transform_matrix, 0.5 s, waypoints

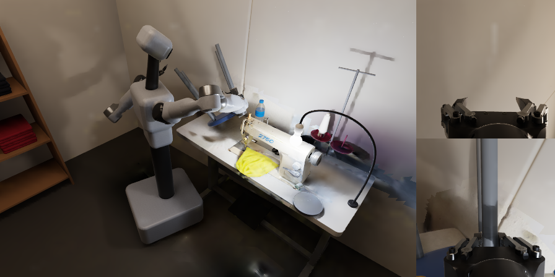R 538 -76 1031, 48 81 -33, 86 -36 37, 24. L 266 577 1098, 76 2 65, -60 -36 71, 87. Camera -320 -1334 1834, 36 71 -61, 89 -46 0
right matrix: -0.181 0.859 0.478 0.538 0.459 -0.356 0.814 -0.076 0.870 0.367 -0.330 1.031; gripper: 0.024
left matrix: -0.255 -0.603 0.756 0.266 0.931 -0.364 0.024 0.577 0.261 0.710 0.654 1.098; gripper: 0.087

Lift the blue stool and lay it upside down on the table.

right matrix: -0.176 0.857 0.484 0.533 0.437 -0.373 0.819 -0.078 0.882 0.356 -0.309 1.030; gripper: 0.000
left matrix: -0.254 -0.604 0.756 0.266 0.931 -0.364 0.022 0.577 0.262 0.709 0.655 1.098; gripper: 0.088
